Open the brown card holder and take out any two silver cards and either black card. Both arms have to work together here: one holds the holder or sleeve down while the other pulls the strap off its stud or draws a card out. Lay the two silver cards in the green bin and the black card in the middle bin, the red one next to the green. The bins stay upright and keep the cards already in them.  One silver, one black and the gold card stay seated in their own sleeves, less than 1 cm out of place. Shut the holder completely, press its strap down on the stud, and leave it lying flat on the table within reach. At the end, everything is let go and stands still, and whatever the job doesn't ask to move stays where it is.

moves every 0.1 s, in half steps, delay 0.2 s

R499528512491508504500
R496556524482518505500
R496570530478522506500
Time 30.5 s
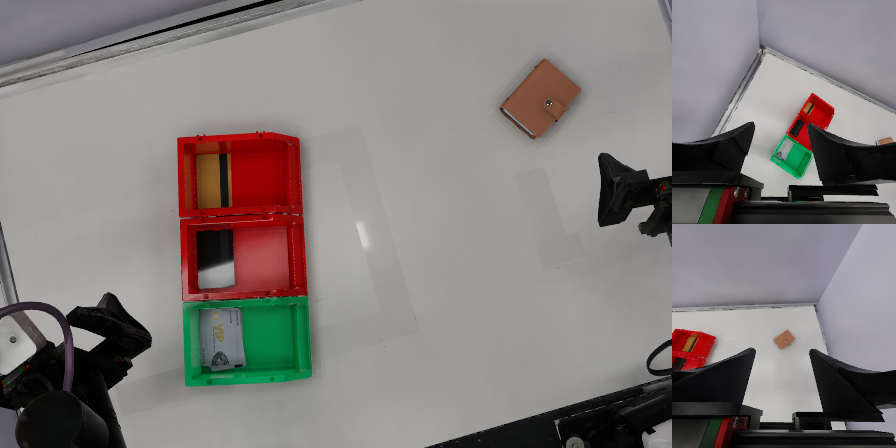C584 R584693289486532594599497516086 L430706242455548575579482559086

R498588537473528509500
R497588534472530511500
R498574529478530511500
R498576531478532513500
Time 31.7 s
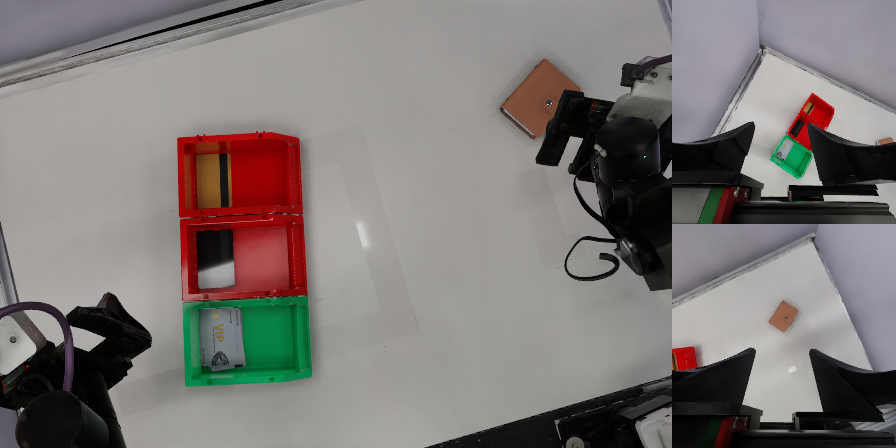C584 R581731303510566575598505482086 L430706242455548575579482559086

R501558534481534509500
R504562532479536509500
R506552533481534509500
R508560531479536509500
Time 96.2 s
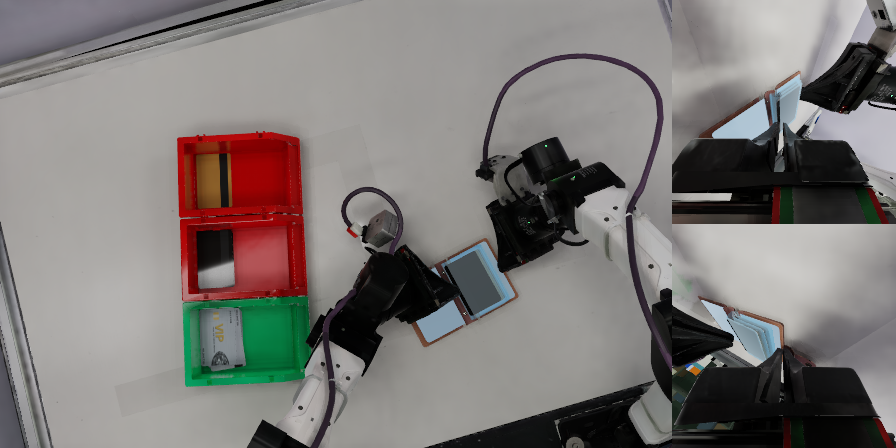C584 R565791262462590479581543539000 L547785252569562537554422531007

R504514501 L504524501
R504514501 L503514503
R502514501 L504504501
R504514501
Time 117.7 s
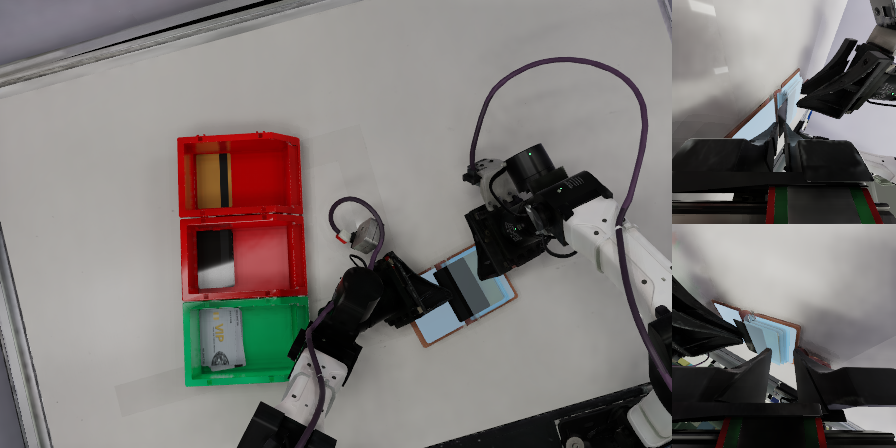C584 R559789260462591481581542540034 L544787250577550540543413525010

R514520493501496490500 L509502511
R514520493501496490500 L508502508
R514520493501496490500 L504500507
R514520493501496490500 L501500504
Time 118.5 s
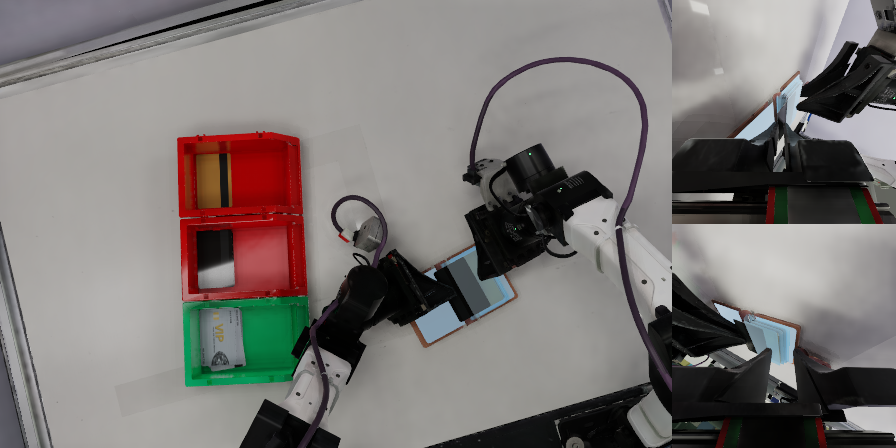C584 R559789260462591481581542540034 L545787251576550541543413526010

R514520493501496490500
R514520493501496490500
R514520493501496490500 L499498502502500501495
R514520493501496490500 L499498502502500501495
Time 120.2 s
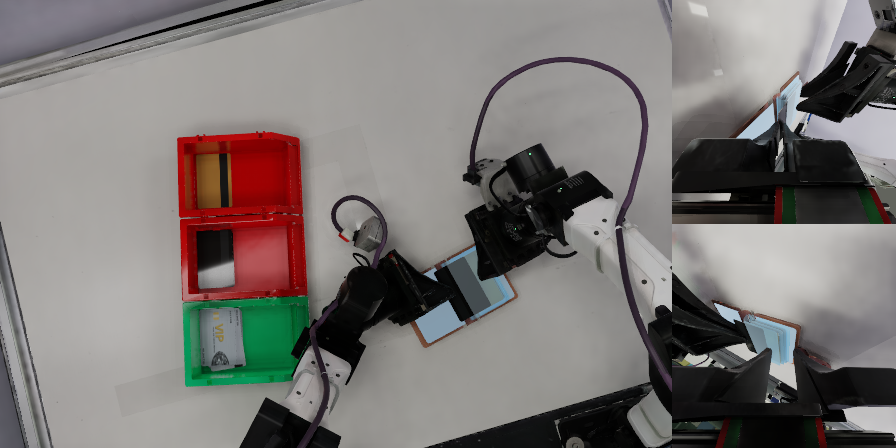C584 R559789260462591481581542540034 L546787252577549541542413525006

R514520493501496490500
R514520493501496490500
R514520493501496490500
R514520493501496490500
R514520493501496490500 L491498495
R514520493501496490500 L480498490501500498495
R514520493501496490500 L467498483
R514520495501496490500 L457500474
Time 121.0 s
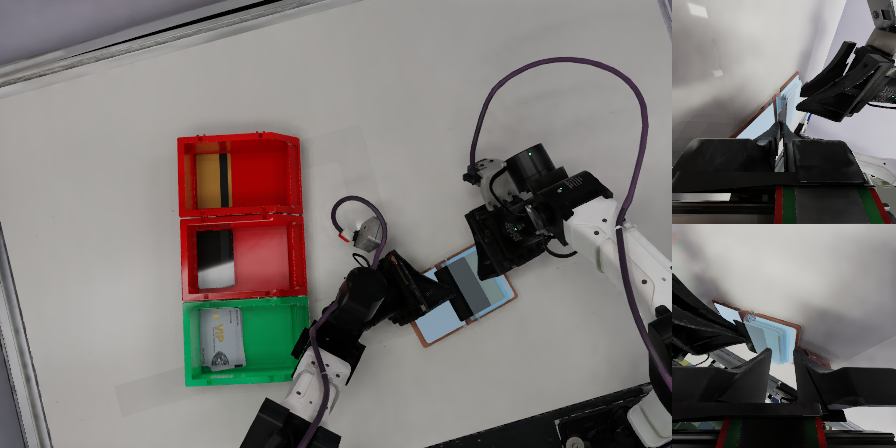C584 R559789260462591481581542540034 L545787252577548542542412524006

R516522496501496488500 L448500469
R519520499503496488500 L446502469496504501496
R521520499504496486500 L450506470493504502497
R523520500504496485500 L459512474493504504500
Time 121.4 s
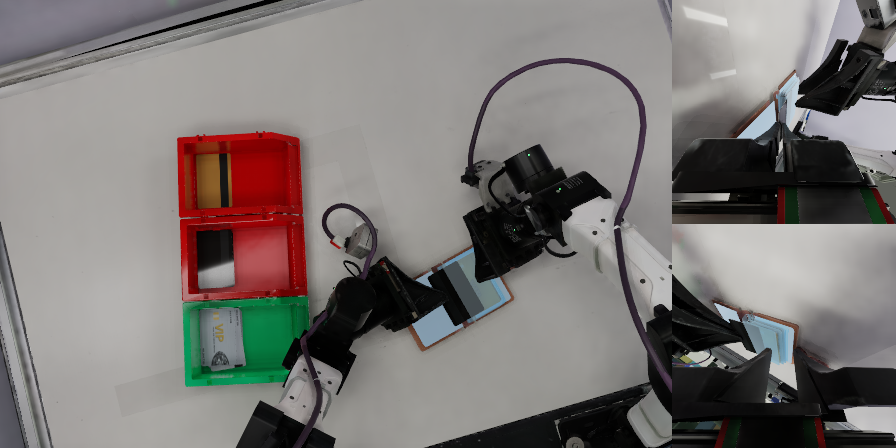C584 R558789259460589480580545540034 L542786250578545544539411522004

R525520500504496485500 L465514476492504506500
R525520500504496485500 L469520475489502509500
R524520502504496485500 L468522473489502509500
R525520500504496485500 L467522470489502509500
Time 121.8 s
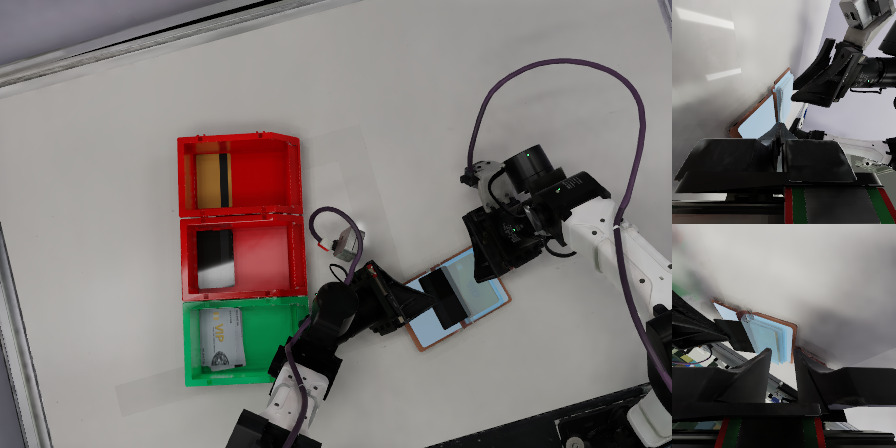C584 R558789259460589480580545540034 L538783249579542545537409520001

R525520500504496485500 L467522470487502509500
R525520500504496485500 L474518474487504509500
R525520500504496485500 L483514477490506508500
R524520502504496485500 L489514478490506508500
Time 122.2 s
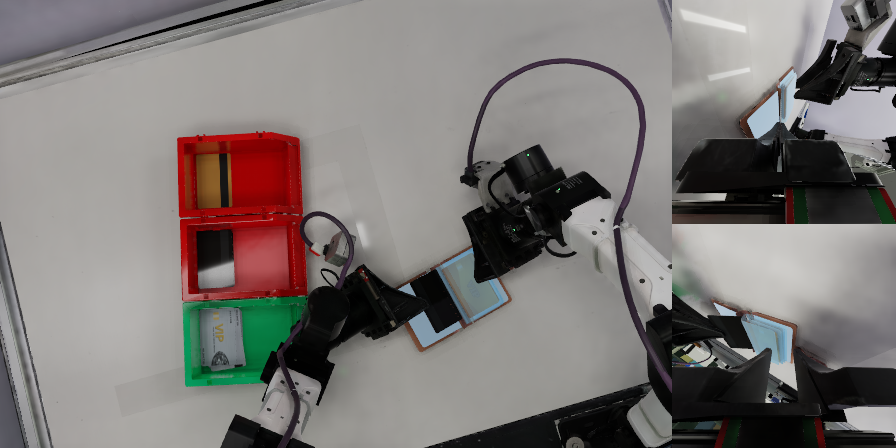C584 R558789259460589480580545540034 L535783247578543546537410521000

R525520500504496485500 L490518477490506508500
R525520500504496485500 L490518477490506508500
R525520500504496485500 L492516477490506506500
R525520500504496485500 L491516479490506506500
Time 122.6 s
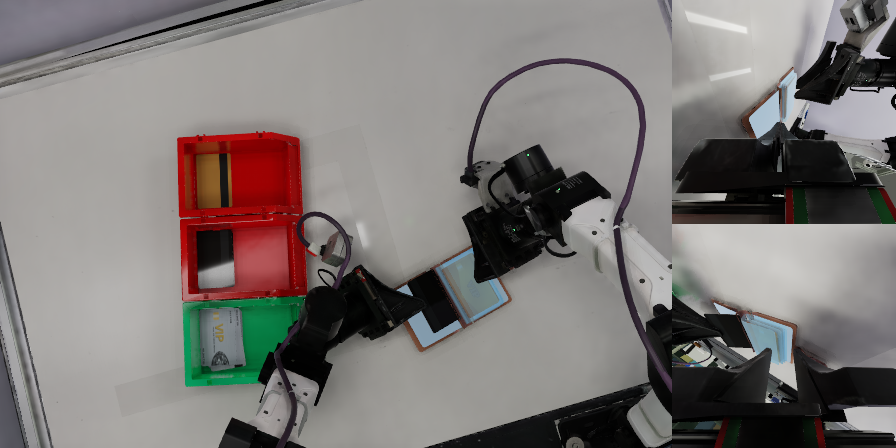C584 R558789259460589480580545540034 L534783247577544546538410521000

R525520500504496485500 L493516481491504504500
R525520500504496485500 L493514486491502504500
R525520500504496485500 L497512489493502502500
R525520500504496485500 L498512491493500502500
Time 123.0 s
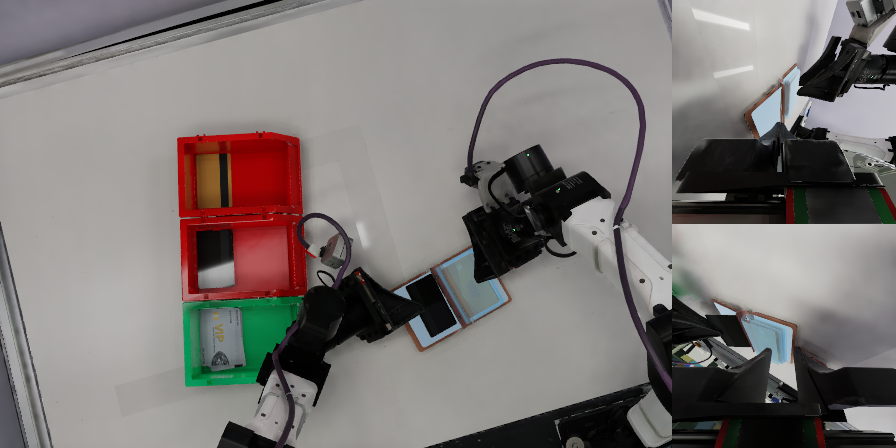C584 R558789259460589480580545540034 L533783246578545543540411522000

R524520502504496485500 L498512493
R524520502504496485500 L499512496
R524520502504496485500 L499512496
R524520502504496485500 L499510496
R524520502504496485500 L499510496
R524520502504496485500 L499510498
R525520500504496485500 L499510498
R524520502504496485500 L499510498
R524520502504496485500 L499510498
R524520502504496485500 L499508498
R524520502504496485500 L499508498
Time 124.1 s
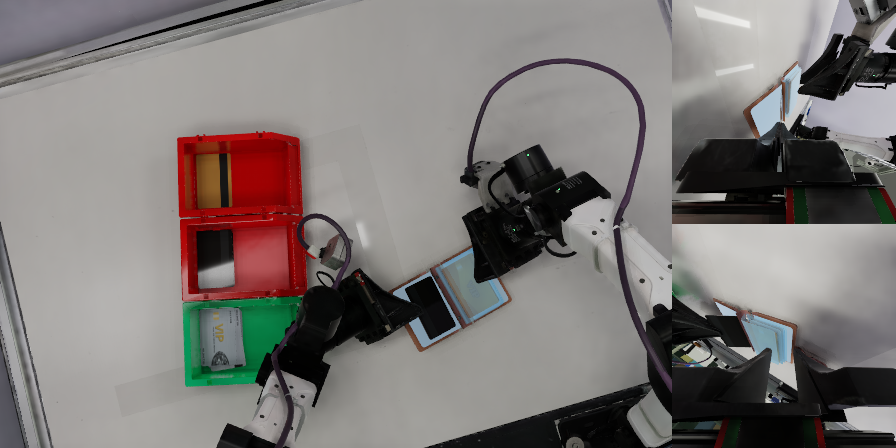C584 R558789259460589480580545540035 L533784245578546542540411523000

R524520502504496485500 L501506498
R524520502504496485500 L500506500
R524520502504496485500 L500504500
R524520502504496485500
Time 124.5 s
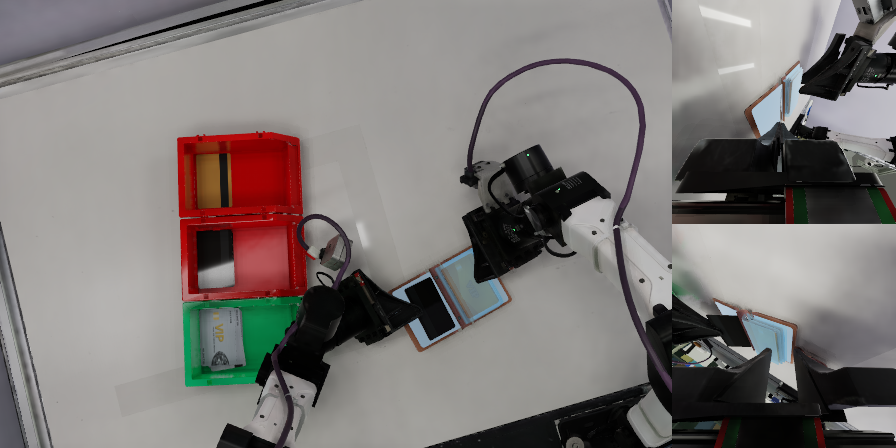C584 R558789259460589480580545540035 L533784245578547542541412524000

R524520502504496485500
R524520502504496485500
R515488500504494485500 L496482501498498506500
R507458498504492485500 L492462498494498513500
R506458502506492485500 L489442495491496518500
R506462502505494489500 L486424496492496523500
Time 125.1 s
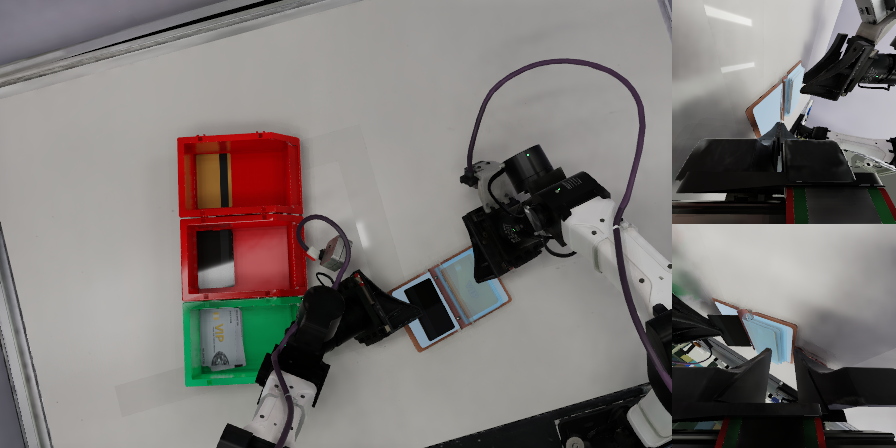C584 R558789259460590480580545540034 L533784244577548541541412525000

R495468503505496489512 L472410511495486519500
R482470505509498488512 L460398526496478514500
R477468508509498490510 L464410527500478508500
R476474512511502489515 L453412535498472508500
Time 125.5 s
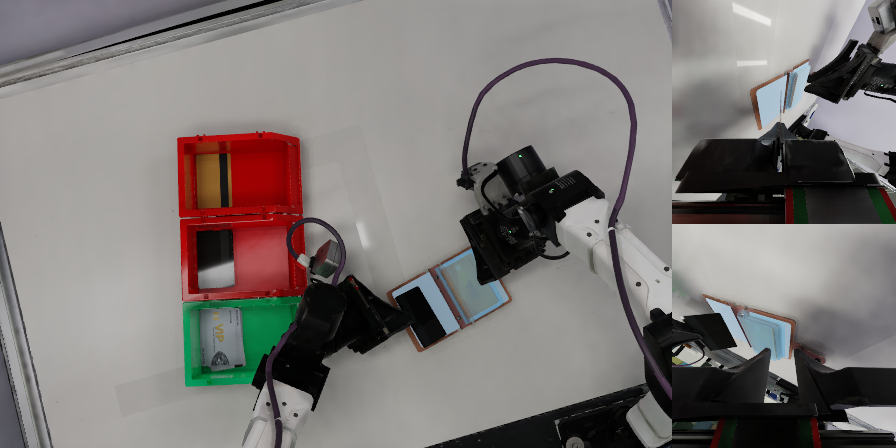C584 R559788259468593480581538544041 L529779242569561538549421538000

R473474515510506486514 L441410540496466507500
R476476512509508488510 L450414540498470506500
R472478511510508486514 L444402545501466504500
R472478511510508486514 L440402544500466506500
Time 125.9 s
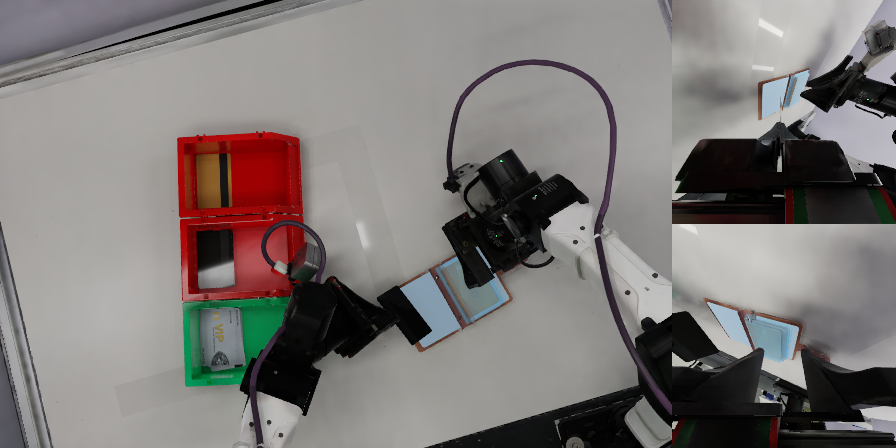C584 R556788259475595483582530548059 L521773243559570541549429550000

R474478514509508490510 L448414540501470504500
R471478515509508488514 L439412541501468504500
R472478513510508486513 L433414540498464506500
R474476512509508488510 L443420536501470504500
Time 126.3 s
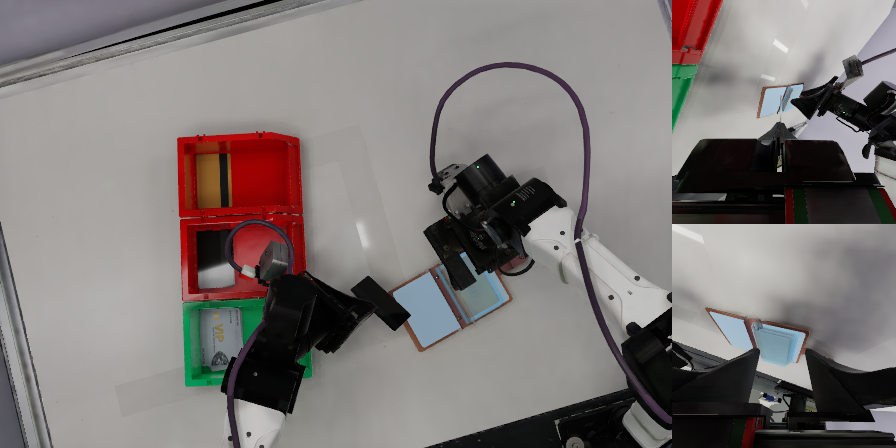C584 R553788260481597487584523550075 L513766246549576544544435562000

R481476509506508493500 L433416540502466507500
R490474506503508497500 L427420540500466506500
R494474507502508499500 L436424537503470505500
R492474506502508501500 L427430540502468507500
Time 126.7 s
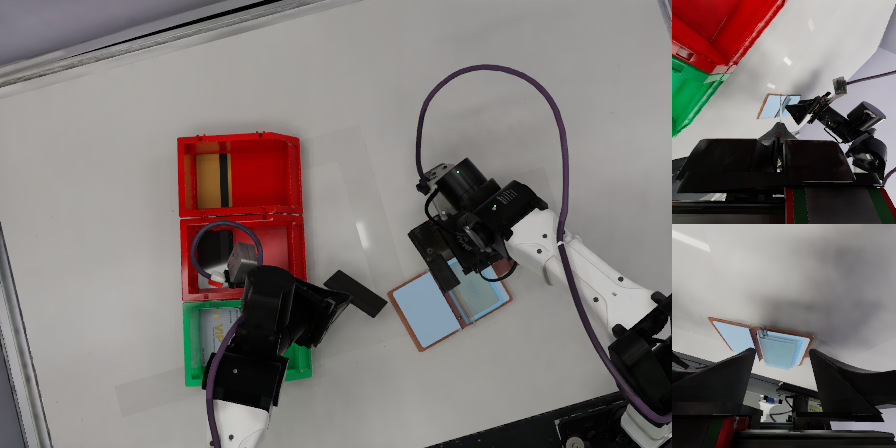C584 R551789260486599490585517550086 L504761249538581544537443574000

R490474506502506501500 L424440537498466508500
R490476506501506502500 L435446534500470508500
R495482503 L425456540497466510500
R499490498 L419470538495466511500
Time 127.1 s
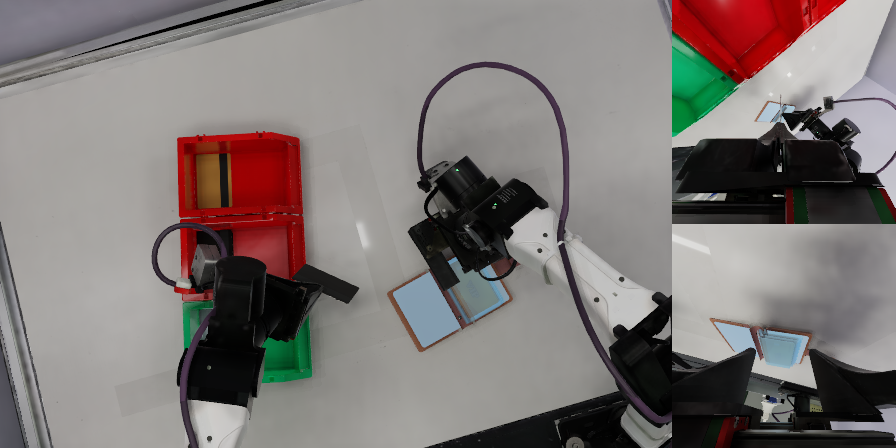C584 R550787261487599491586516549086 L493756253528585544527449582000

R499492498 L430472535497470510500
R498492499 L425476540497468510500
R498494501 L430476535499470510500
R498494501 L431476539500470508500
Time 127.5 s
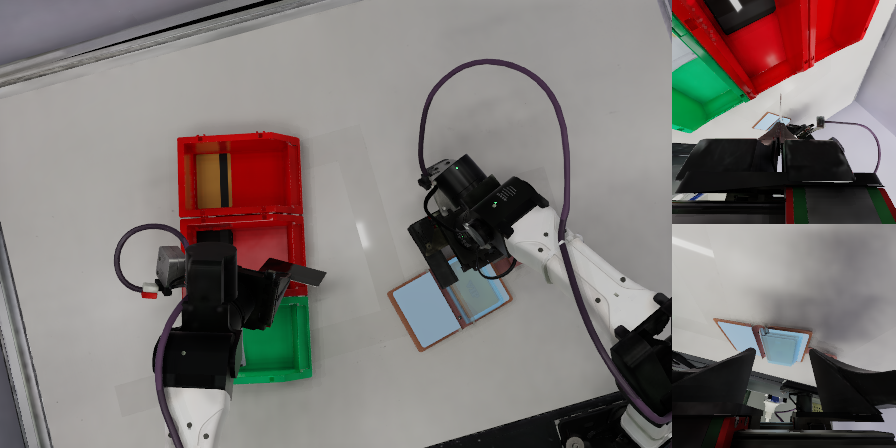C584 R550786261487599490587516547086 L483756256517590540517457589000

R496494501 L447476533504476507500
R498494501 L454476531504480507500
R498494501 L463476531507482506500
R498496501 L461474535509484506500
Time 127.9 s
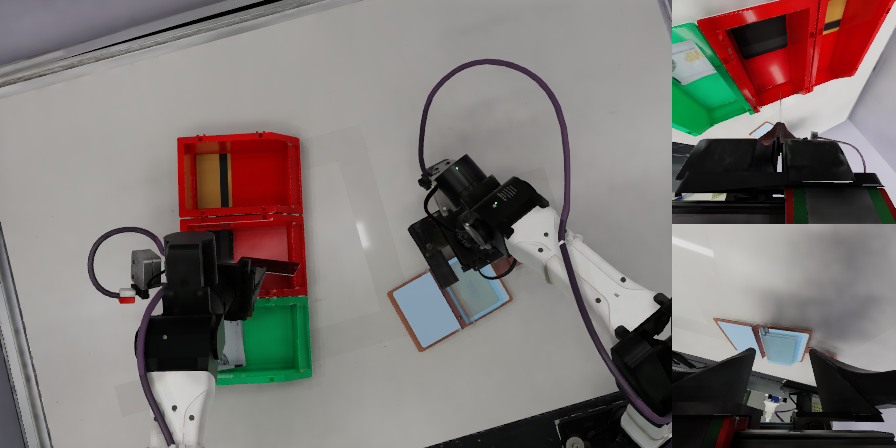C584 R550786261487599491587516547086 L475758258509593535507464593000

L462474533509484506500
L464472532509486506500
L468470533511488507500
L468470533511488505500
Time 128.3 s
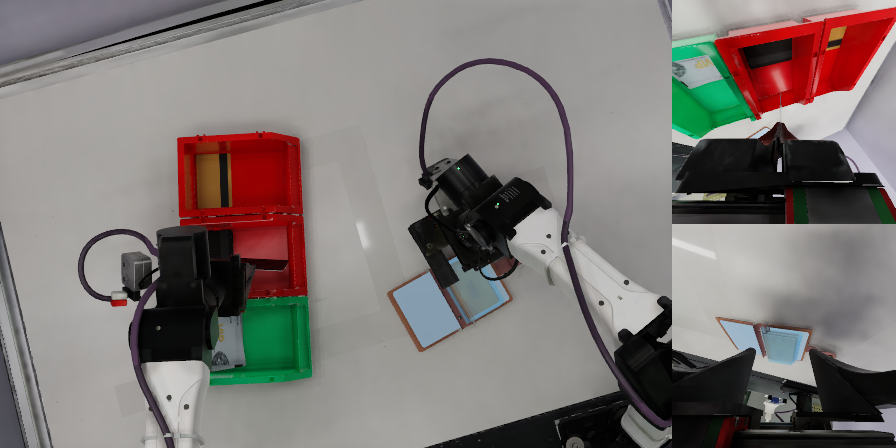C584 R550785261487599491587516547086 L470760258504595531501469595000

L469472531511488505500
L471472530511488505500
L478468529513490506500
L482466528514494504500
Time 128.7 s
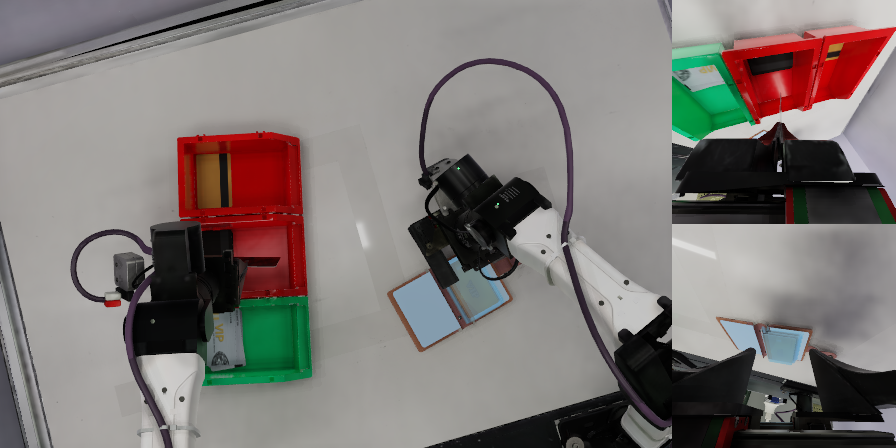C584 R550785261486599491587516547086 L468761259502596530498470596000

L486464529515496504500
L486464529515496504500
L486464529515496504500
L486464529515496504500
L489468526514496502500
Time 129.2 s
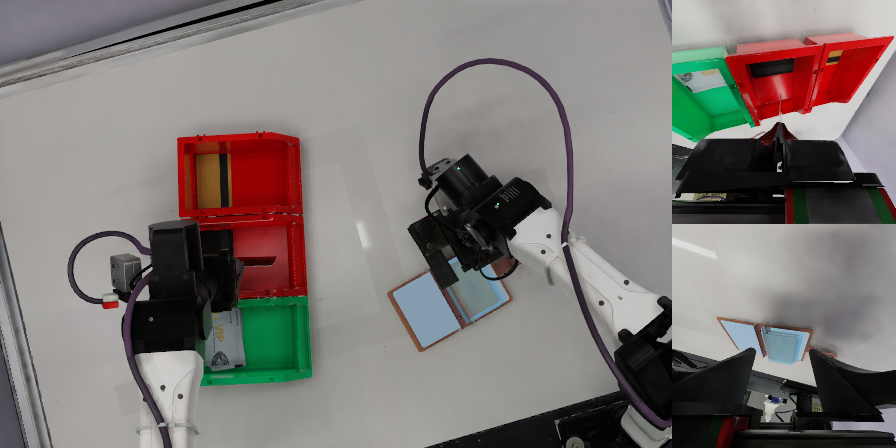C584 R550785261486599491587516547086 L467761259500596529497471596000

L491476518510498501500
L497486512508498500500
L500488508506500502500
L502490507
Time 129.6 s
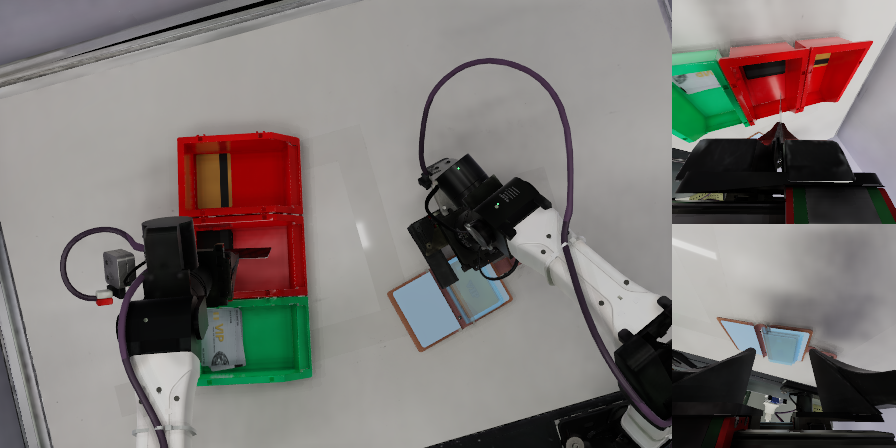C584 R550785262486599491587516547086 L465758262499594533495467594000

L501492502
L503492503
L504494501
L504494501
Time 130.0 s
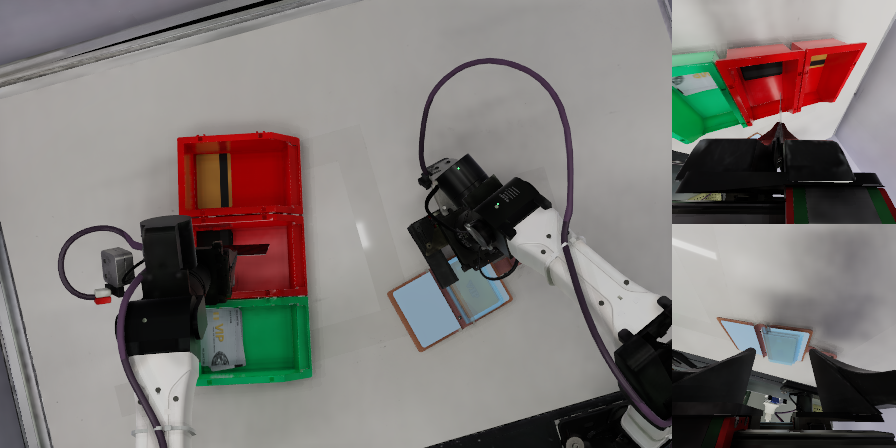C584 R550785262486599491587516547086 L465758263498594534495466594000

L502496501
L502496501
hold
hold
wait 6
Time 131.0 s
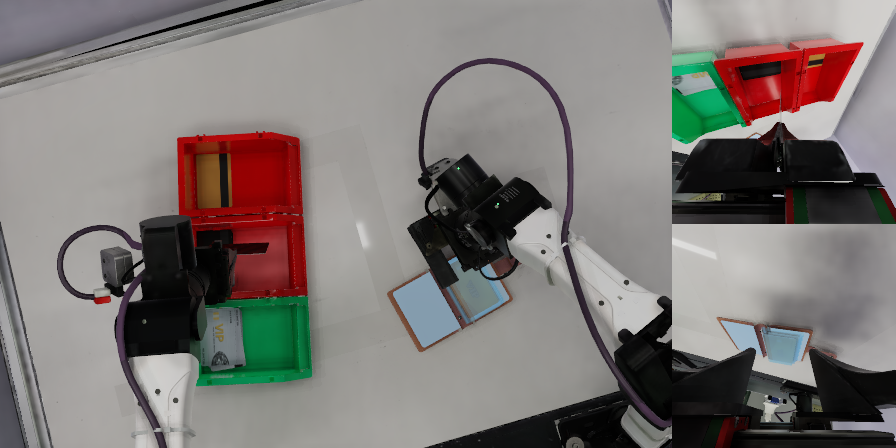C584 R550785262486599491587516547086 L465757263498594535495465594000

L506526500
L513550499
L517572498
L522584494
L519572497
L514564502
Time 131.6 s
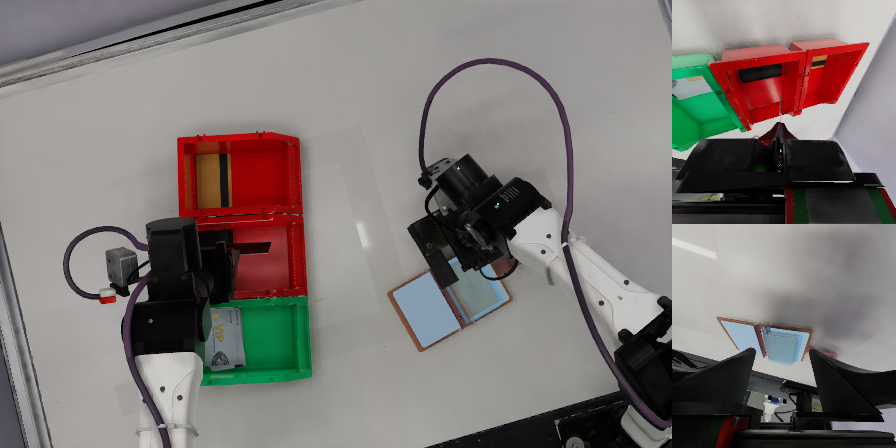C584 R550785262486599491587516547086 L466763263498593536496464593000

L508560500
L505560495
L504556493494500498500
L505556491492500498500
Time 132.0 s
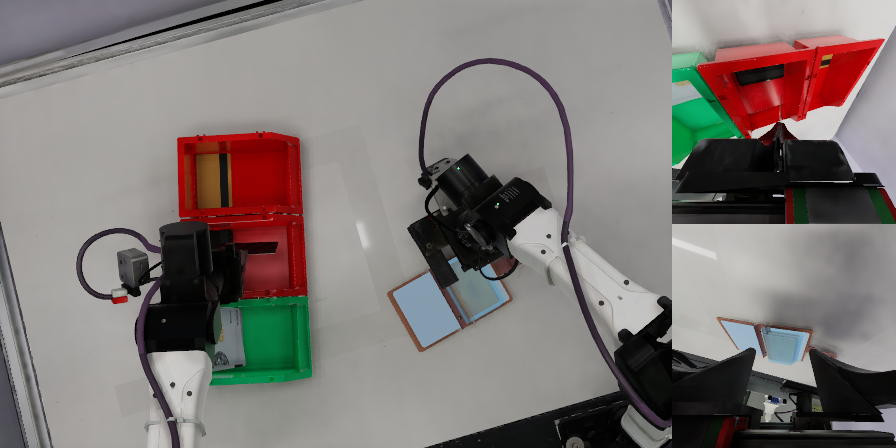C584 R550785262486599491587516547086 L468766264498592538496462592000

L505556489490500499500
L505560489490500499500
L506564487488500499500
L504566485488500499500
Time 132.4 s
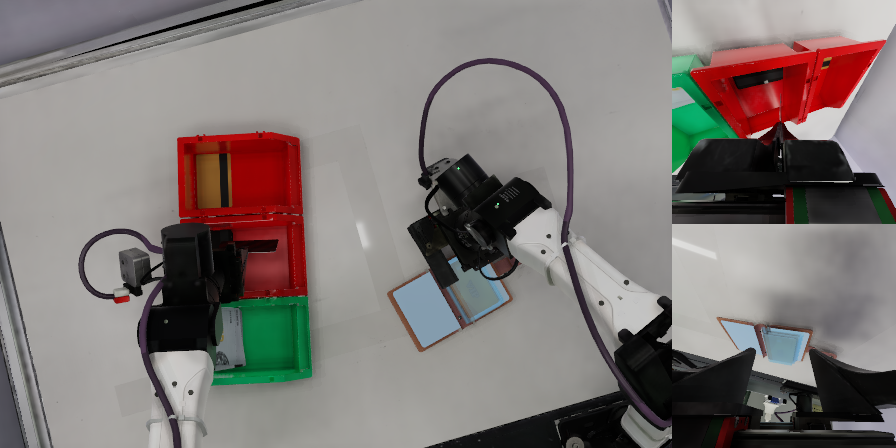C584 R550785262486599491587516547086 L467768265498592540495460591000

L507560483488500499500
L507552483488500499500
L506546485488500499500
L504546485488500499500
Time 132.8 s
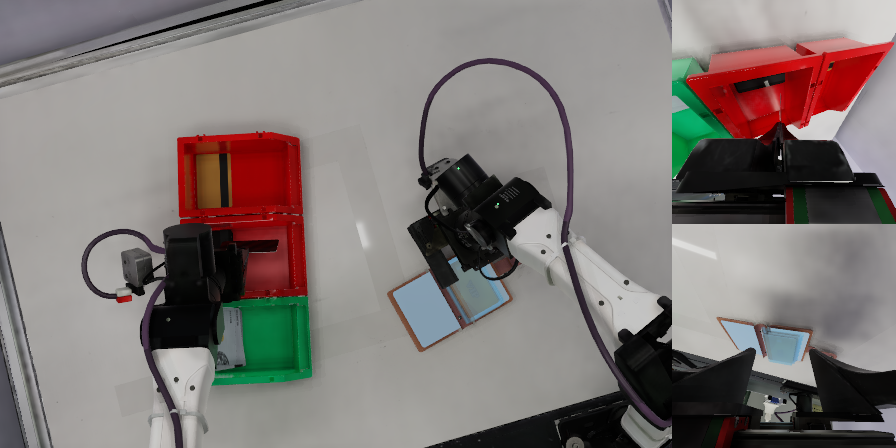C584 R550785262486599491587516547086 L467771265498592540495460591000

L505546483488500499500
L505546483488500499500
L505540483488500499500
L505526489492500500500
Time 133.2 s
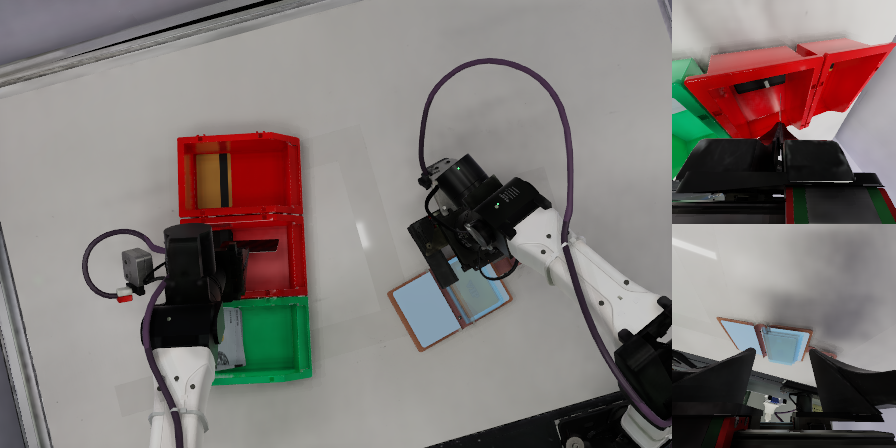C584 R550785262486599491587516547086 L467773265498592539495461592000

L503508497
hold
hold
hold
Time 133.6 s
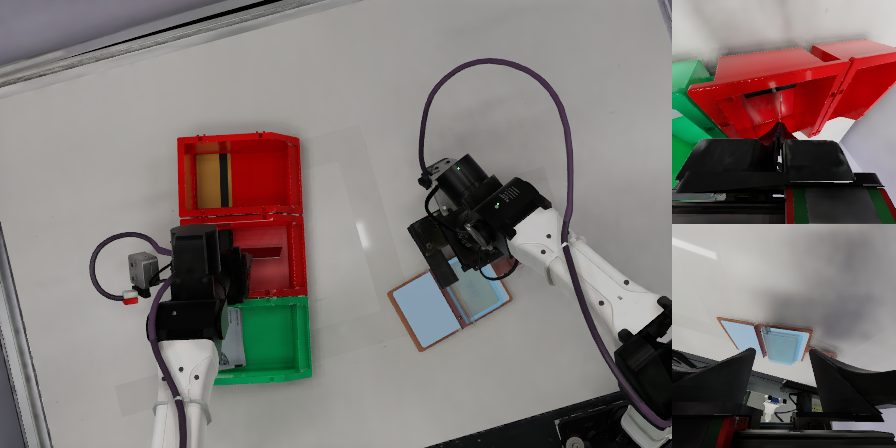C584 R550785262486599491587516547086 L468777263498594535495465593000

L499498498500500500518
L498498499500500500518
L498498499500500500516
hold
hold
